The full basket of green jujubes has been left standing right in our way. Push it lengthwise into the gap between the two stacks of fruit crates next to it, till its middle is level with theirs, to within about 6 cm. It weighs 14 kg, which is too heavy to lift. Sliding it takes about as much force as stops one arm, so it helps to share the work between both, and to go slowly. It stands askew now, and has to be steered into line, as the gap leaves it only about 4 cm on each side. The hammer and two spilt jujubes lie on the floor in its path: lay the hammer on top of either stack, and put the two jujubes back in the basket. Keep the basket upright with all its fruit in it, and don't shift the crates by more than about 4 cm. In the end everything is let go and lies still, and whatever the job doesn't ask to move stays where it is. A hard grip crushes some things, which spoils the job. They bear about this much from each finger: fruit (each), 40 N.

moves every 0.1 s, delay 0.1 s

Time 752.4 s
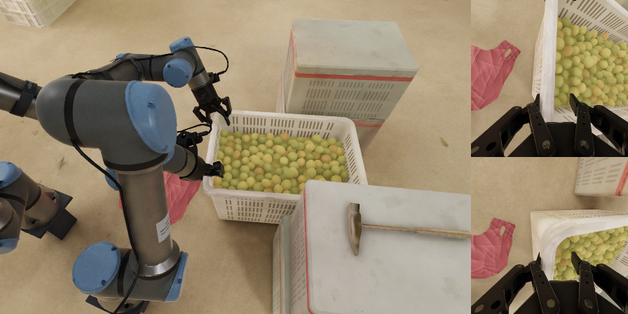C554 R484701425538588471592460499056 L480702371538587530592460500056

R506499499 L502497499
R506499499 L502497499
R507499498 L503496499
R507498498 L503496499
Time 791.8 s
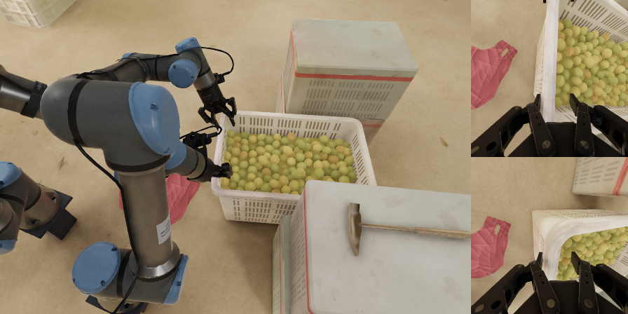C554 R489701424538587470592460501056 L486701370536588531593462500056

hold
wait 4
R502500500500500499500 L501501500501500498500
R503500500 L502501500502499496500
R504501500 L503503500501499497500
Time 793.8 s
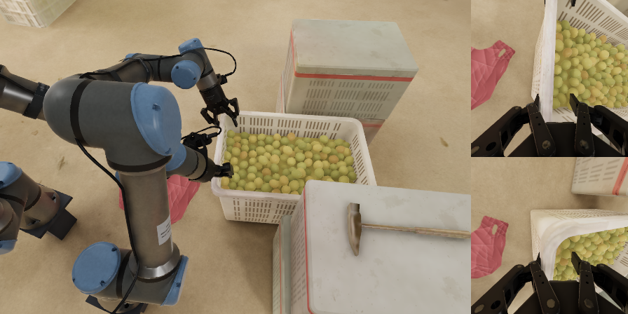C554 R491702424538587470592460501057 L487701370538587533592460500057

R507495500 L504496499
R507495501 L504496499
R507495500 L504495499
R507494500 L504495499
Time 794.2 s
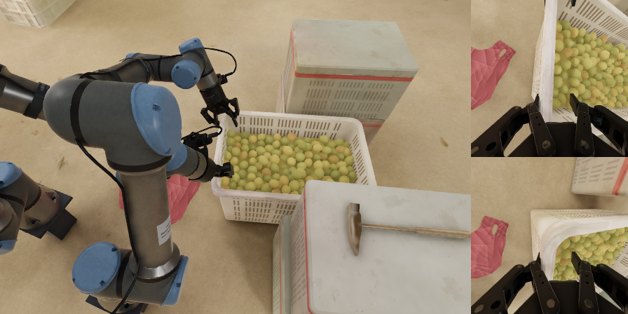C554 R491702424538587470592461501057 L487701370537587533592461500057

R508494500 L504495499
R508494500 L505494499
R508494500 L505494499
R508493500 L505493499
R508493500 L505493498
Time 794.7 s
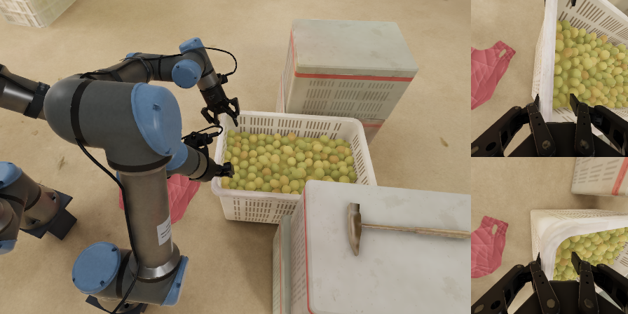C554 R492702424538587470592461501057 L488701370537587533592461501057

R508493500 L505493498
R508493500 L505493498
R508493500 L505494498
R508494500 L505494498
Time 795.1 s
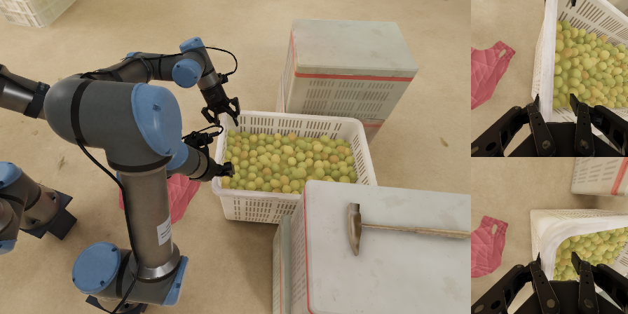C554 R492701424538587470592461501057 L488700370537587533592461501057

R508494500 L505494498
R508494500 L505495498
R508494500 L505495498
R508495500 L505495498
R508495500 L505495498
R508495500 L506495498
R509495500 L506495498
R509495500 L506495498
R509495500 L506495498
R508495500 L506495498
R509495500 L506495498
R508495500 L506495498
R508495500 L506495498
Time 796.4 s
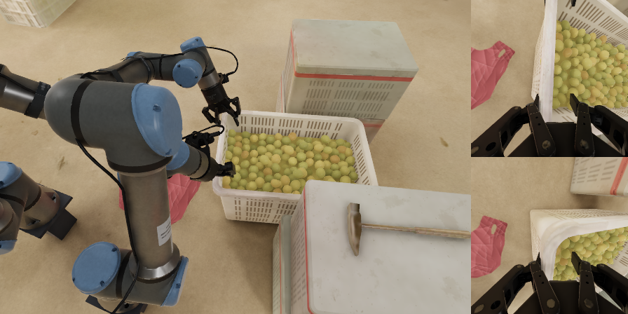C554 R493701424538587470592461501057 L489700370537587533592461501057

R508495500 L506496498
R508495500 L505496499
R508495500 L505496499
R508495500 L505496498
R508495500 L506496498
R509495500 L506495498
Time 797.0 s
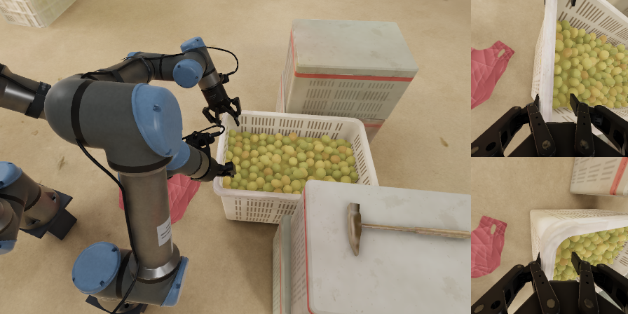C554 R493701424538587470592461501057 L489700370537587533592461501057

R508495500 L506495498
R508495500 L505496498
R508495500 L505496498
R500500500500500500500 L500500500500500500500
R500500500
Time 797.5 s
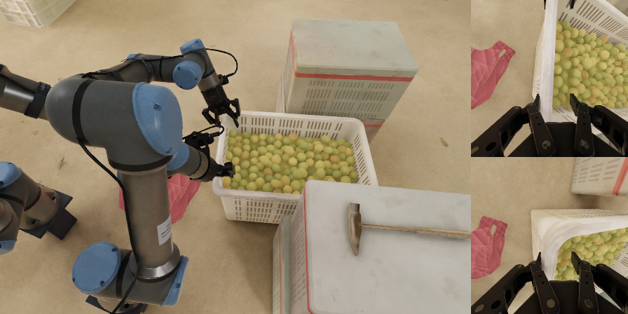C554 R492703424538587469592461501056 L488700370536587533592461501056

L496498502
R494502501 L498498501
R494500501 L498498501
R495500501
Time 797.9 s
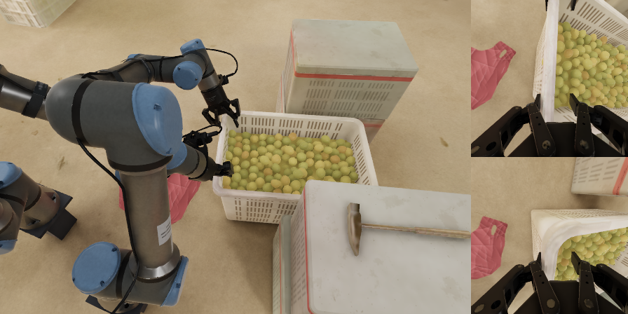C554 R492703424538588470592461501056 L487700371537587533592461501056

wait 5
R502499500 L500502500
R503498501501500498500 L501503500501500499500
R504498501 L502504500
R504498500 L501506499
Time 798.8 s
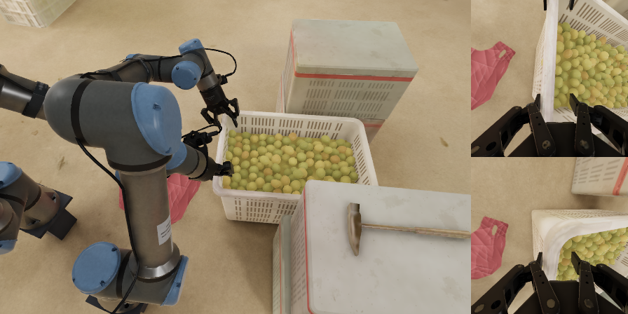C554 R492702424539587470591460501056 L488700371538587533592460500056

R504499500 L501506499
R505499500 L501505499
R504499500 L501503499
R503500499 L502501499
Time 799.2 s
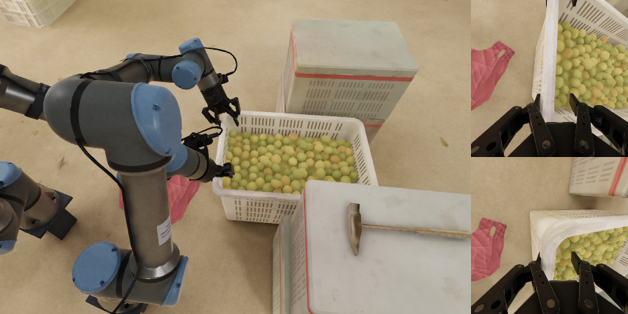C554 R493702425539587471591459500056 L488701371538586533592460500056

R504499499 L502500499
R505499499 L502500499
R506499499 L502499499
R506498499 L502499499
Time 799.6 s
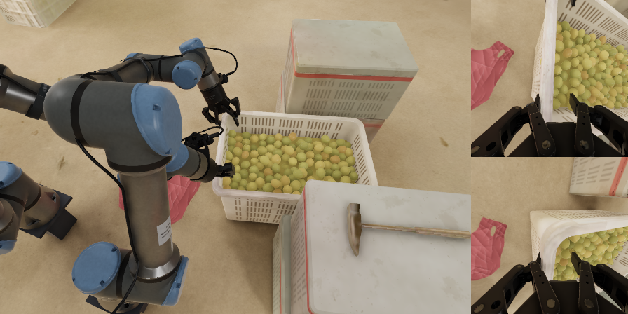C554 R493702424539587471591460500056 L489701371538586534592460500056

R507498499 L503498499
R508497499 L503498499
R508497499 L504497499
R508497499 L504496499
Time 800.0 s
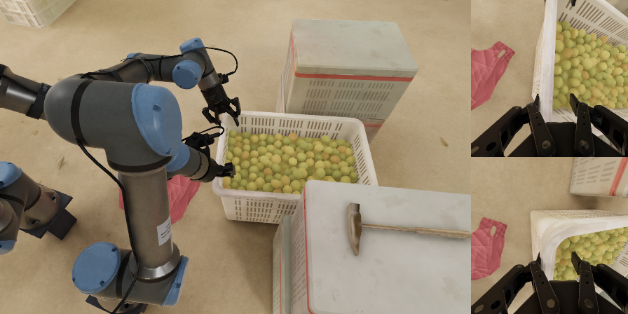C554 R493702424538587471592460501057 L489701371537587533592461500057

R508496499 L504496499
R509496499 L504495499
R509495499 L504495499
R509495499 L505495499
R509495499 L505495499
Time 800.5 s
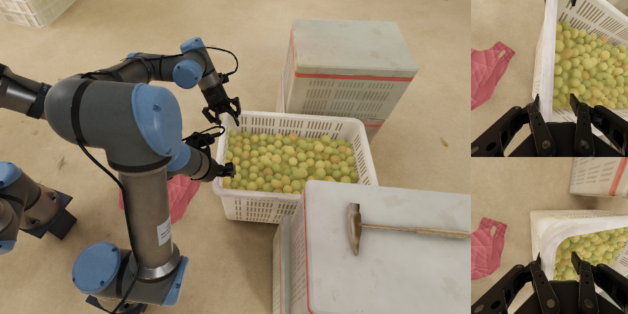C554 R493701425538588471592460501057 L489701371536587534592461500057

R509495499 L505494499
R509495499 L504495498
R509495499 L504495498
R509495498 L504495498
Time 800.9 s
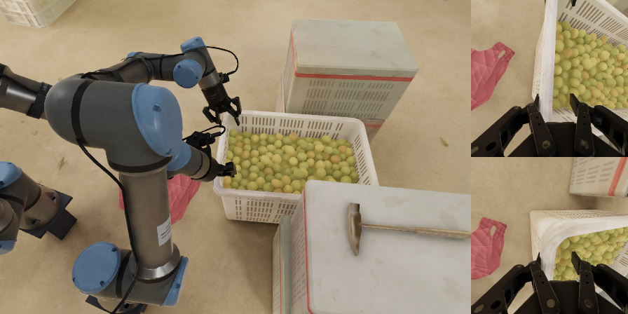C554 R493701425538588471592460501057 L489700371536587534592461500057

R509495499 L505494498
R509495498 L505494498
R509495499 L505494498
R508496498 L504496498
R509496498 L505496498
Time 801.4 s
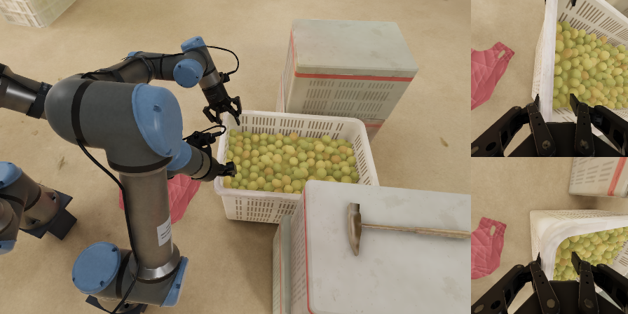C554 R494700424538588470592460501057 L490700371536587534592462500057

R509496498 L505496498
R509496498 L505496498
R509496498 L505496498
R509496498 L505496498
R510496499 L505496498
R510496499 L506496498
R510496499 L506496498
R510496498 L506496498
R510496499 L505496498
R500500500500500500500 L500500500500500500500
R500500500 L500500500
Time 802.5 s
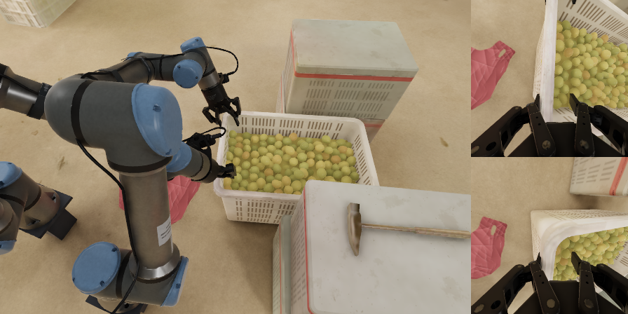C554 R493701424538588470592460501056 L489701370536587533593462500056

R495499501
R497499501 L499502500
R497501501
L499502500
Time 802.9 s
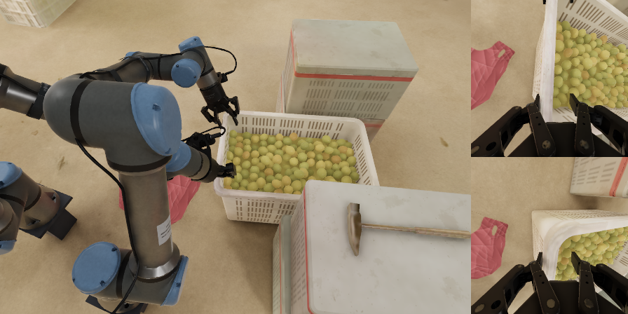C554 R492701425538587470592460501056 L489701370536587533592461500056

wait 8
R501501499
R502501499501501499500 L501501500501500498500
R503502498
R504501498 L500501500
R504501498 L500501500
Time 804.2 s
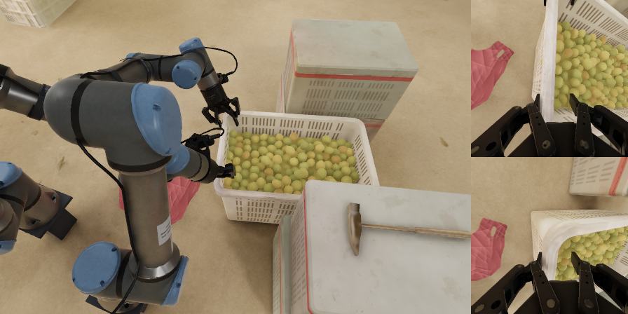C554 R493702425539587471591459500056 L489701370537586534592460500056

R504501498
R503501499 L501499500
R503500499 L501499500
R503499499 L502498500
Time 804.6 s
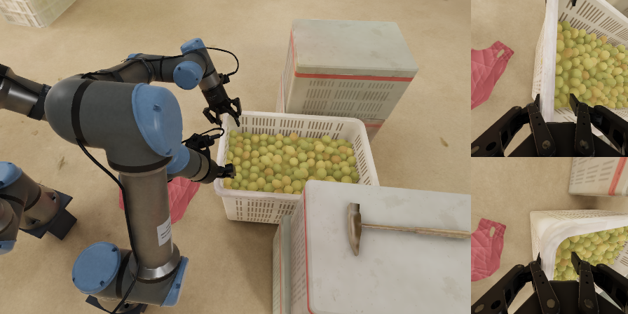C554 R494702424539587471591459500056 L489701370537586534592460500056

R504499499 L502498500
R504498499 L502498500
R505498499 L502498500
R506497498 L503497500
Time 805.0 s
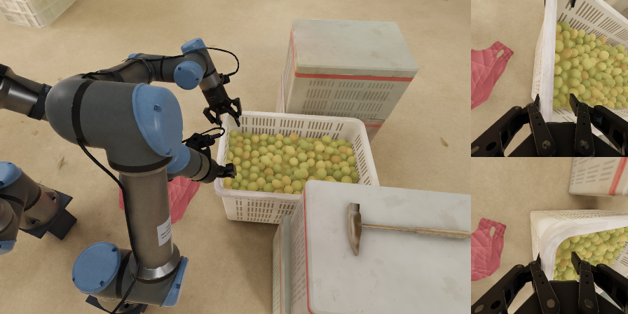C554 R494702424538588471592460500056 L490701370537586534592460500056

R506497498 L504496499
R506497498 L504496499
R507496498 L504495499
R507496498 L504495499
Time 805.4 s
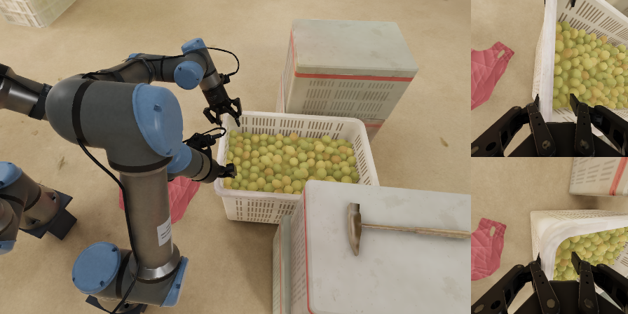C554 R494702424538588471592460500057 L490701370536587534592461500057

R507495498 L504494499
R508495498 L505494499
R508494498 L505493499
R508494498 L505493499
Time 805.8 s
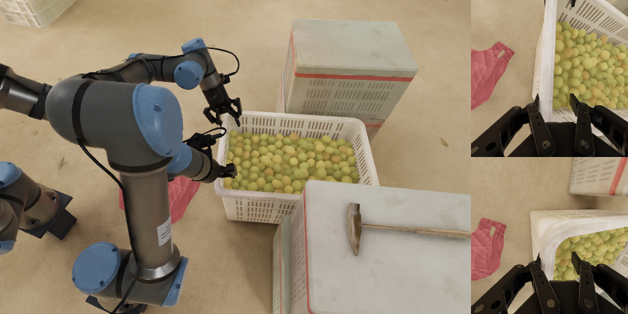C554 R494702424538588471592460500057 L490701370536587534592462500057

R508494498 L505493500
R508494499 L505493500
R508494499 L505493500
R508494499 L505492500
R508494498 L505493499
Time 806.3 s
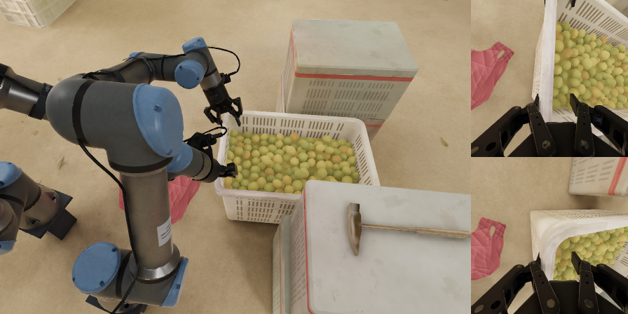C554 R494701424538588470592460500057 L490700370536587534592462500057

R508494498 L505493499
R508495498 L505493499
R508495498 L505493499
R508495498 L505494499
R508495498 L505494499
R508495498 L505494499
R508495498 L506494499
R509495498 L506494499
R509495498 L506494499
R509495498 L506494499
R500500500500500500500 L500500500500500500500
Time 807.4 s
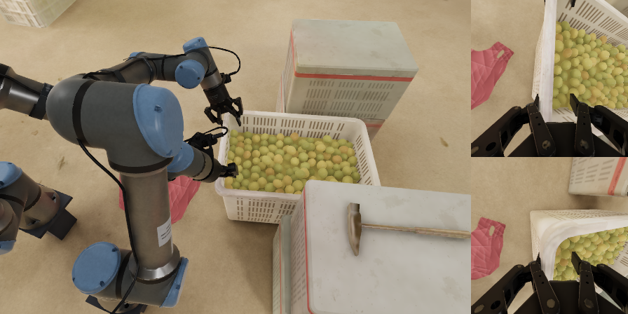C554 R495701424538588470592460500057 L491700370536587534592462500057

R500500500 L500500500
R497497501 L498499500
R492498503 L496497502
R492498503 L494499501
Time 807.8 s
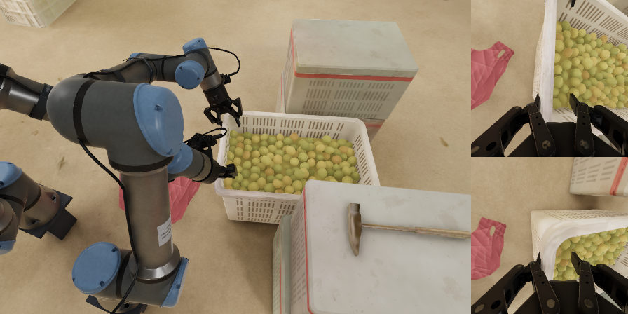C554 R494702424538588470592461500056 L490701370536587534592462500056

R496498501 L496499501
R499498500
R499498500
R499498500
R499498500
hold
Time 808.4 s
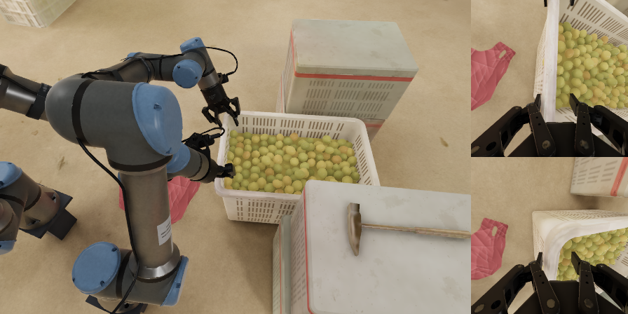C554 R492702425538588470592460500056 L488701370536587534592462500056

hold
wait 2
R502500499 L501501500500500499500
R503500499500500499500 L502501500500500497500
R504500498 L502502500
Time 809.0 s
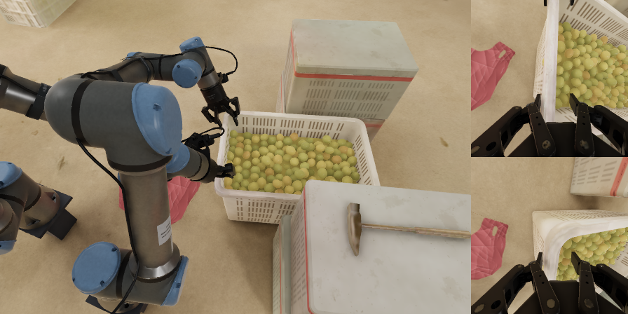C554 R492701425538588470592460500056 L489701370537586534592461500056

R505501498 L501504500
R505501498 L501504500
R505501498 L502504500
R504501498 L502502500
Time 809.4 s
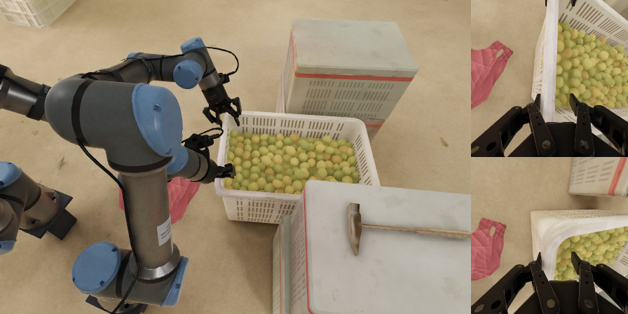C554 R494701424539587471592460500056 L489701370538586534591459500056

R503500499 L503500500
R504500499 L503498500
R504499499 L503498500
R505499499 L502498500
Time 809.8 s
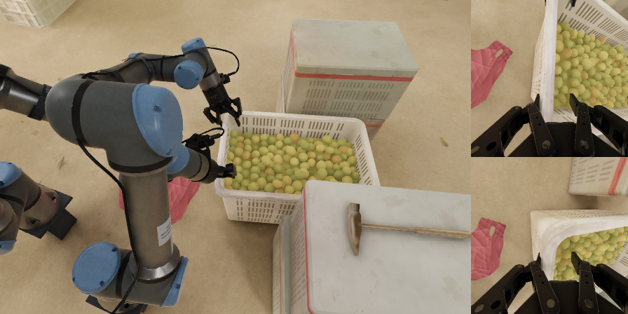C554 R494701424538588471592460500056 L490701370538586534591459500056

R506498499 L502499500
R506498499 L503498500
R507498499 L503497499
R507497499 L503497499
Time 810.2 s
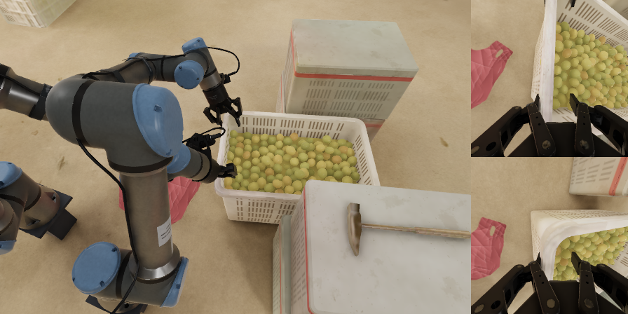C554 R494701424538588471592460500056 L490701370538586534592460500057

R507497499 L504496499
R508496499 L504496499
R508496499 L504495499
R508495499 L504495499
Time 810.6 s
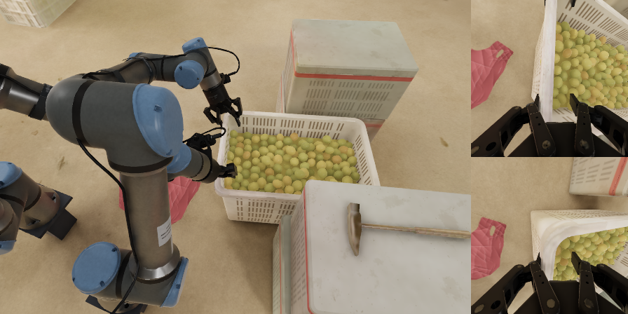C554 R494701424538588470592461500057 L490701370537586534592460500057

R508495499 L505495499
R509495499 L505494499
R509494499 L505494499
R508495498 L505494499
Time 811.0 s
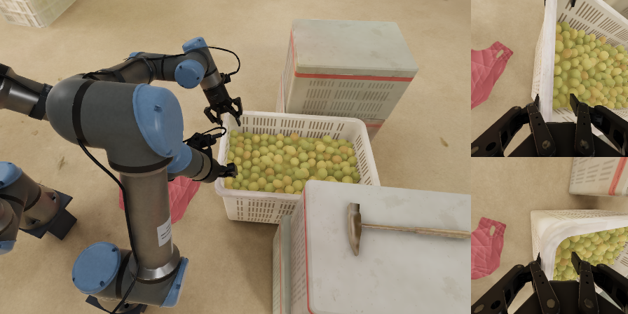C554 R494701424538588470592461500057 L490701370537586534592461500057

R509494498 L505494499
R509494498 L505493499
R509494499 L505493499
R509494499 L505494499
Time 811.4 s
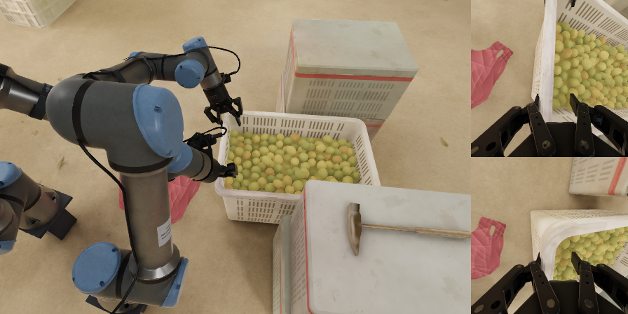C554 R494701424538588470592461500057 L491700370537586534592461500057

R509495499 L505494499
R509495499 L505494499
R509495498 L505495499
R509495498 L505495499
R509496498 L506495499
R509496498 L506495499
R510496498 L506495499
R509496498 L506495499
R510495498 L506495499
R510496498 L506495499
R510496498 L506495499
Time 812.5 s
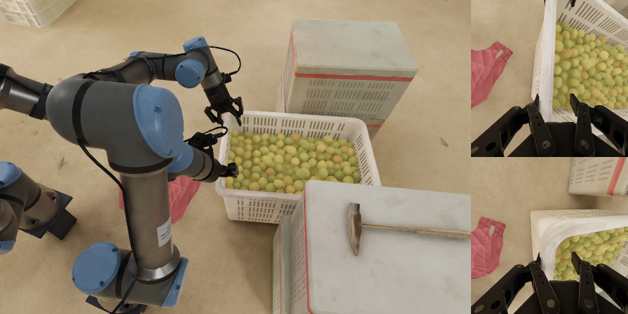C554 R495701424538588470592461500057 L491700370537586534592461500057

R510496498 L506495499
R510495498 L506495499
R500500500500500500500 L500500500500500500500
R500500500
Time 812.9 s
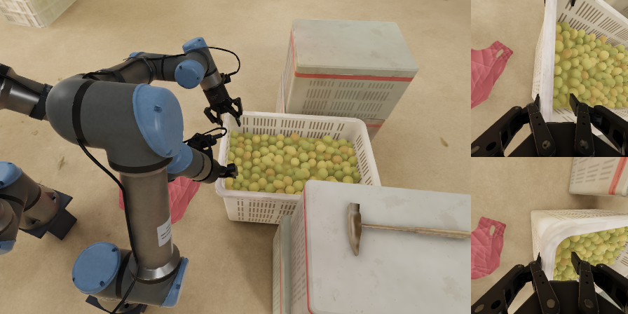C554 R494701424538588470592461500056 L491701370537587534592461500057

R498501501 L497502500
L493501502
L494501502
L497500502
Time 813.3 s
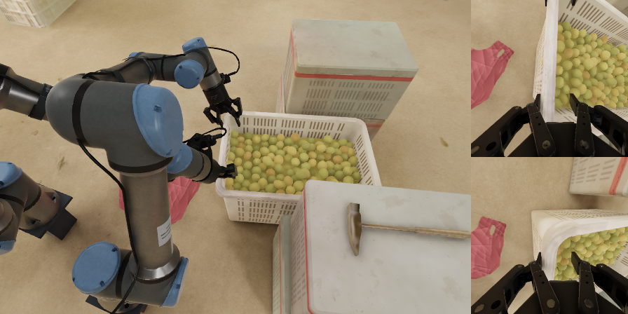C554 R494701424538588470592461500056 L490701370536587534592461500056

hold
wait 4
R501501499500500499500 L502501499501500498500
R502502498 L503501499501500497500
R503502497 L503503498
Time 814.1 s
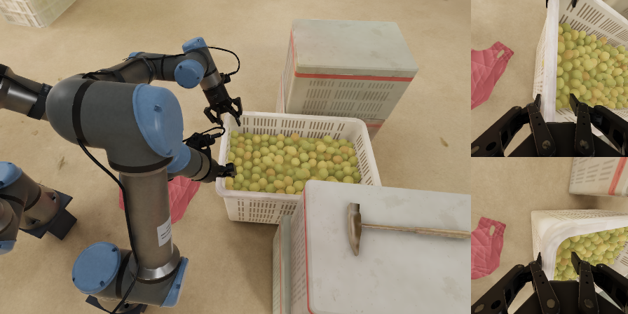C554 R494701424538587470592460500056 L490701370538586535592460500056

R503502497 L503503497
R503500498 L502502497
R503499498 L503500498
R503498499 L502499499
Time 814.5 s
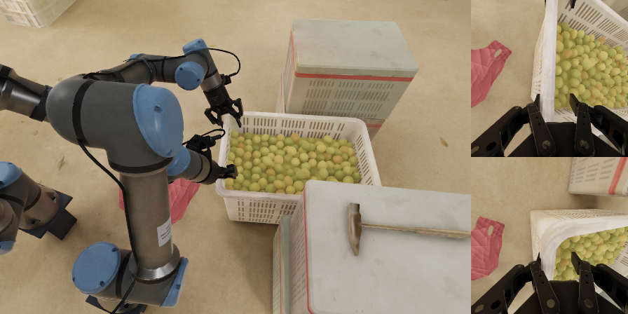C554 R495702424538587470592460500056 L491701370539585535591459500056

R504498499 L502498499
R505498499 L502498499
R505497499 L502498499
R506497499 L503497499
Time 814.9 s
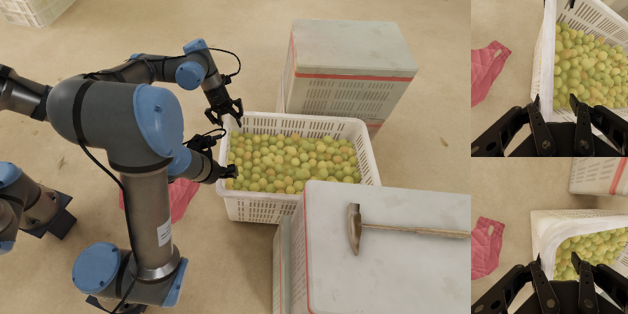C554 R495702424538588470592460501056 L491701370538586535591459500056

R507496499 L503496499
R507496499 L503496499
R507495499 L504495499
R507495499 L504495499
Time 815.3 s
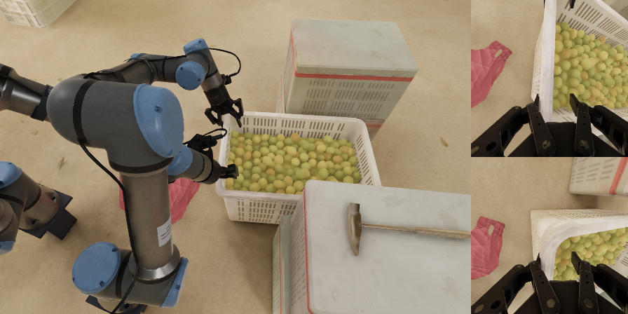C554 R495702424538588470592461501057 L491701370538586535592460500057

R508495498 L504494499
R508494498 L504494499
R508494499 L505493499
R509493498 L505493499
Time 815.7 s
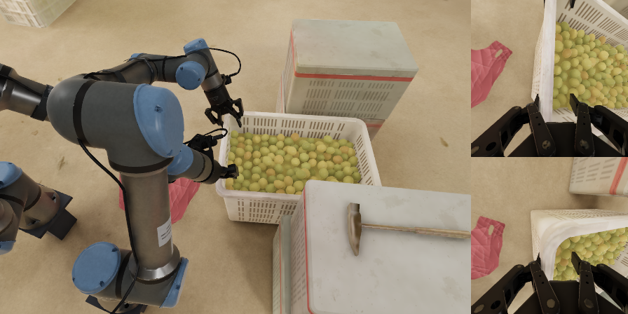C554 R495702424538588470592461501057 L491701370537586535592460500057

R509493498 L505493499
R508494498 L504494499
R508494498 L505493499
R508493498 L505493499
R508493498 L505493499
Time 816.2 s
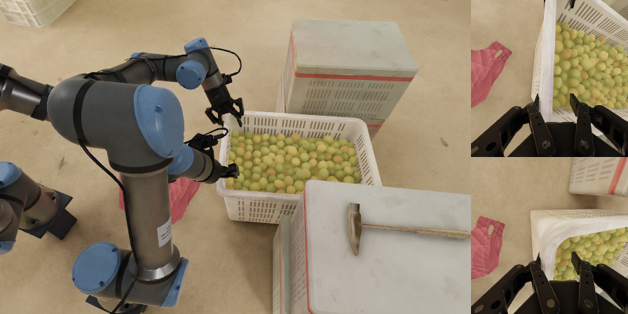C554 R495701424538588470592461501057 L492700370537586535592460500057

R509493498 L505493499
R508494498 L505493498
R508494498 L505493498
R508495498 L505494499
R508495498 L505494499
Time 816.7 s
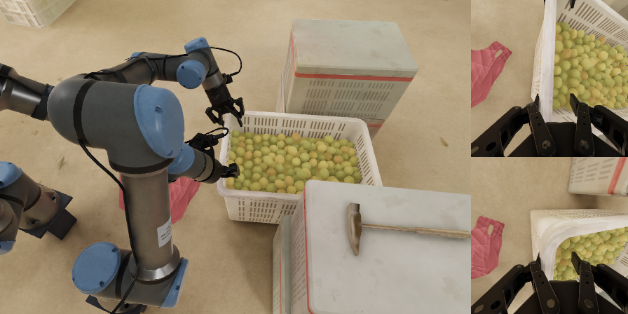C554 R496701424537588470592461501057 L492700370537586535592460500057

R508495498 L505494499
R509495498 L505494499
R509495498 L505494499
R509495498 L506494499
R509495498 L506495498
R509495498 L506495498
R508495498 L505495499
R509495498 L505495498
R509495498 L505495499
R509495498 L505495499
R509495498 L506494499
R509495498 L506494499
R509495498 L506494499
R509495498 L506494499
R509495498 L506494499
R509495498 L505495499
R509495498 L505495499
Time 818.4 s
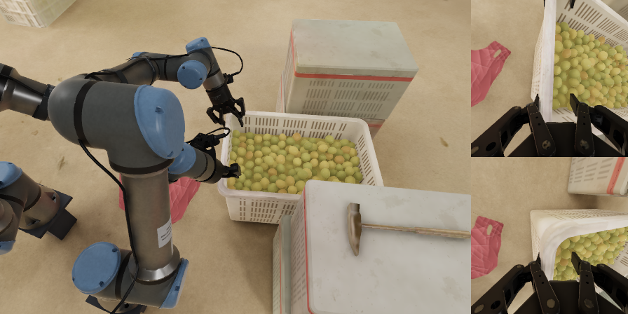C554 R497701423537588470592461501057 L493700370537586535592460500057

R508495498 L505495499
R509495498 L505495498
R509495498 L506495498
R509495498 L506495498
R509495498 L506495499
R509495498 L506495499
R500500500500500500500 L500500500500500500500
R500500500 L500500500
hold
